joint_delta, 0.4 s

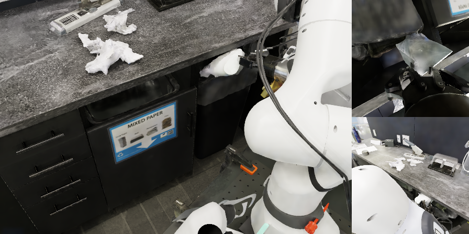R joints -58 60 -6 -100 112 103 -137, 486 -479 -64, 98 7 -19, 0 93 37, 47. Camera -95 453 812, 46 -47 -75, -71 -70 0

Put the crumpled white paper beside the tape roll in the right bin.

R514585554608642601490463
